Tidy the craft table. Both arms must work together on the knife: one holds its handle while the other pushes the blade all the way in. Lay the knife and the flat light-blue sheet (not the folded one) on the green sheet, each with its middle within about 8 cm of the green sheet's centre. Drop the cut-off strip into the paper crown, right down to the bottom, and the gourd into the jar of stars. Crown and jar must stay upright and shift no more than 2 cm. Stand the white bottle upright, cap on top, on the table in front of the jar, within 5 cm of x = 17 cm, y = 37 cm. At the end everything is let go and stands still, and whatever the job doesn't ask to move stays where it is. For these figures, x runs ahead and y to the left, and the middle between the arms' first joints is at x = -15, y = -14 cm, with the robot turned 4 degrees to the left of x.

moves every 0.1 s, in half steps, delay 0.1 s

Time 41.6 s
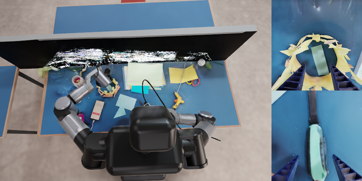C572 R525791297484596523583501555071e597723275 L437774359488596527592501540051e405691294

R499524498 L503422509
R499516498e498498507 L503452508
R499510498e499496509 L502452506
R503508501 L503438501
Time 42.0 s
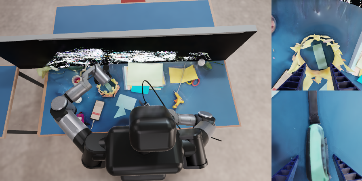C572 R525794296484596523583501555071e597724275 L437763359488596527592501540051e403685294

R502510499 L503420508
R503508501 L520438504503502490500
R502504499 L537452504502504482500
R500502500499500498460 L556480502500508475490
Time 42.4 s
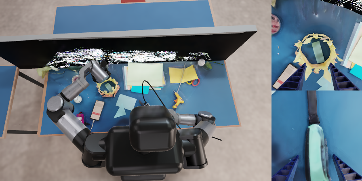C572 R525796297484596523583501555071e597723275 L440751359494596527592495538051e402682293

R502502499499500498460 L565500503499508466490e495528491
R499500498500500500460 L567516498499508465487e496538489
R499500498500500500460 L571518499498508463492
R500500500500500500460 L571516499499508465489
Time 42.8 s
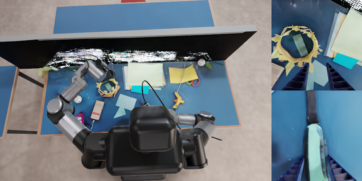C572 R525796296485596523583500555047e597724275 L455753359520595525591473532034e401687292

R500500500500500500460 L568514500499506465493
L570516500498508463489
L568516500498508463492
L568516500499506465489
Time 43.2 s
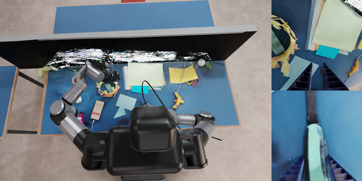C572 R525796296485596523583500555047e597724275 L469756358545586521583450526021e403694290

L568514500499506465493
L563514500497506467491
L551512502497504473494
L541510503499502477500
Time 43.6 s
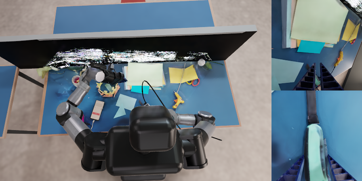C572 R525796296485596523583500555047e597724275 L483759357565574517571433523008e406702289

L523504505500500487500e516528497
L518504504499500490493
Re501494510 L522500503500502487493
Re501494510 L520506502498502488500
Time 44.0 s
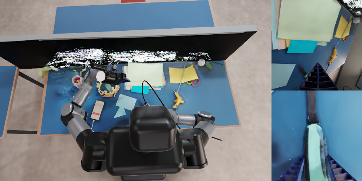C572 R525796296485596523583500555047e597723275 L488760357572568516565427522000e410707289

L516504503499500490500
L513502502499500492500
L513502502499500492500
L516502503499500492500
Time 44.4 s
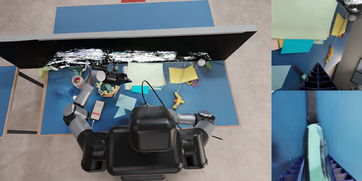C572 R525796296485596523583500555047e597723276 L491761356576564514561424521000e412709289

L516502503500500494500
L508500504
L501498504
L499498504
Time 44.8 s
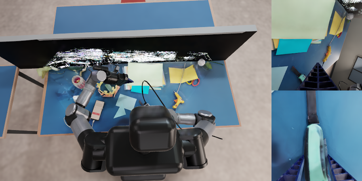C572 R525796296485596523583500555047e597723276 L493761356578562513558422521000e414711289

L501498504
L501498504
L499498504
hold
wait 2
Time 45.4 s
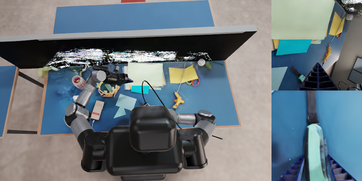C572 R525796296485596523583500555047e597723277 L493761357578561514558422522000e414711289

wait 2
R498472507 L511512502
R496442512 L522522503
R493426522 L526528502
R494452515 L515518501
R488464534503510501490 L516520503
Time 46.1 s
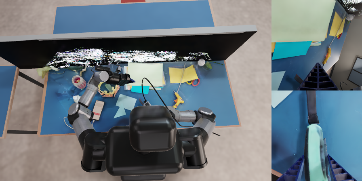C572 R525785299485596522583500555047e595720282 L497765357578561514558421522000e418713291

R485462549500520500490e474482547 L523526505
R480458560503520501490e474474555 L526530502
R484464560503516501490 L522528503
R484468554503516501490 L520524502
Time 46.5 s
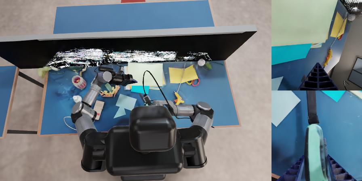C572 R522778308488596524590501544047e591717290 L502770359578561514558421521000e422714292

R485472549502514499490 L517520501
R485478537500510500490e483464544 L513516502
R489482531500510500490e493456542 L511514501
R499490522 L511516501
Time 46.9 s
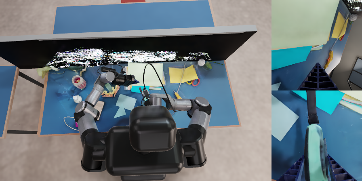C572 R519773316490596525593501536047e588713296 L505773359578561514558421522000e425716293

R500498506 L513516502
Re507476515 L511514502
Re506468519 L509512501
R501498504 L508514499
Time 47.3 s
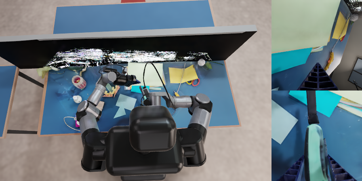C572 R519773317490596525594501535047e588709299 L507775360578561514558421522000e428716293

L510514499
L511512501
Re504476513 L504508501
Re504476513 L500504500
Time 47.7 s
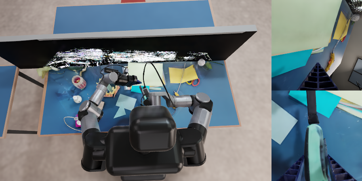C572 R519773317490596525594500535047e588707300 L509777360578561514558421522000e430717294

R503500503
hold
hold
L506502481
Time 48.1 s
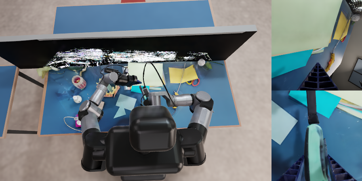C572 R519773317490596525594500535047e588705301 L509778360578561514558421522000e429717293

L513502464
L516502454
L515500457
L516498454
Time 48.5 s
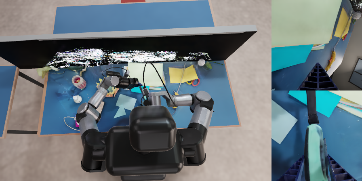C572 R519773317490596525594500535047e588705302 L511778353577561515558422522000e426719290

L517500452
L512500468
L509500471
L509500471
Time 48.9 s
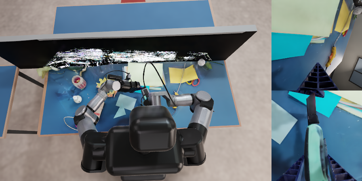C572 R519773317490596525594500535047e588705302 L514778347578561515558421521000e422721286

L511502469
L507502478
L506502481
L506502481
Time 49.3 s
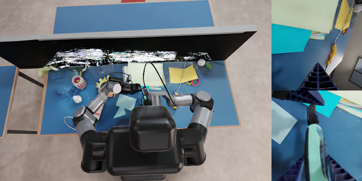C572 R519773317490596525594500535047e588705302 L515778343578561515558421521000e421722284

L506502479
L506500479
L506500479
L505502484
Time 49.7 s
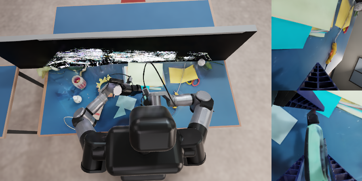C572 R519773317490596525594500535047e588705302 L516777341578561515558421521000e420722283

L506502485
L506502485
L504502486
L504502486
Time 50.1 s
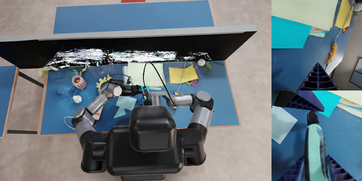C572 R519773317490596525594500535047e588705302 L516777341577561516558421521000e419721283

L504502486
L504502488
L504502488
L504502488
L504502488
L504502488
L504502488
L504502488
L504502488
L483488499
L463472510
R507504527500504500490 L460452507
R512510549500506500490e509480508 L468434500
R515512564502508499490e507480508 L475428489
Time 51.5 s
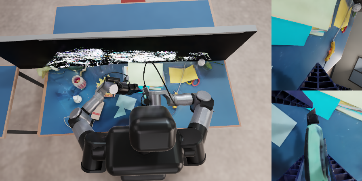C572 R520773322490596526594501533047e589704302 L509769341578562514558422522000e414718283

R511510539 L485454494
R511510539498506501490 L484458489
R512512555498508501490 L475448481
R518512566500510500490 L471440482
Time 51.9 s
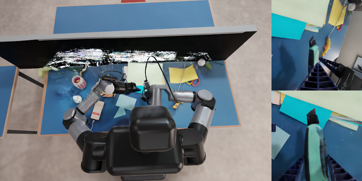C572 R522775333491596527596500529047e589701303 L505759339578561514558422522000e407713281

R515512563500510500490 L466458474
R513512563500510500490 L456474464501502504500e463486464
R510512562500508500490 L456484462
R512512559500508500490 L455492460504500505500
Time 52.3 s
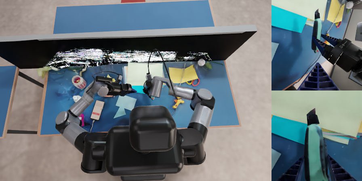C572 R525778347493596529597500523047e587700305 L497752333577562514559422521000e400709275

R512512559500510500490 L446506453503500508500
R512512561500510500490 L445512449502502506500
R506508536 L466506469
R506508536498506501490 L466508469501500504500
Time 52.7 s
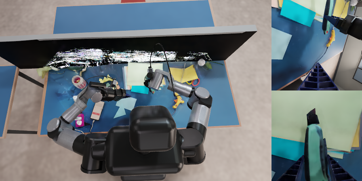C572 R528779359495595530599500517047e583700307 L487754324574565514563424519000e392705266

R506512549499506503490 L457510460502500506500
R512512561501508502490e468508506 L445516451502500506500
R508510537e476510504 L466508467
R504510530500506500490 L466510467499500504500
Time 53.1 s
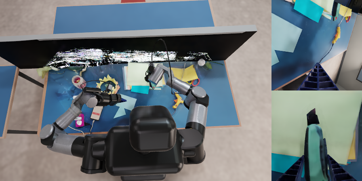C572 R530781369496595530599500513047e578701308 L479756317572567515565426518000e387700257

R507514540500508500490 L457514460502500506500
R508514550500510500490 L448520452503500508500
R507510527498506501490 L470510468
R505516528498504501490 L478524474
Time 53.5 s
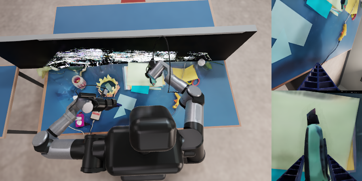C572 R531783377497595531600500508047e571701310 L471759309570570516568429517000e384695249

R506528542 L476542468501500502500
R506524536 L477542470
R506528519 L488546477e508524474
R501532510 L495556480
